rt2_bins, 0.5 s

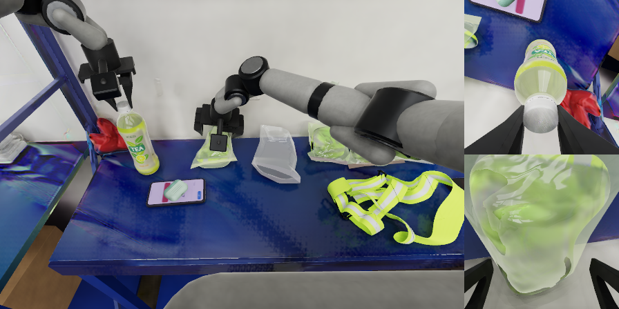R 600 117 62, 29 17 -94, -1 99 17, 89. L 518 319 222, 0 1 -100, -35 94 1, 29. Base. Camera 66 62 505, 71 2 -71, 0 -100 -3

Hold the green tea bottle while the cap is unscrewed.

0 120 122 148 139 135 120 0 128 128 128 128 128 128 255 128 128 128
